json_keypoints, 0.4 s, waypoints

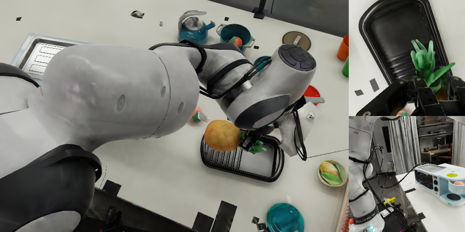R 445 -458 140, -5 2 -100, -90 43 5, 27. Camera 96 -322 874, 47 10 -88, 20 -98 0
{"arm": {"points": [451.8, -459.4, 259.8, 466.9, -467.7, 138.7, 424.1, -447.3, 141.2]}}

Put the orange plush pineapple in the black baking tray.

{"arm": {"points": [463.8, -477.4, 265.5, 473.0, -480.9, 145.5, 454.8, -472.5, 145.5]}}
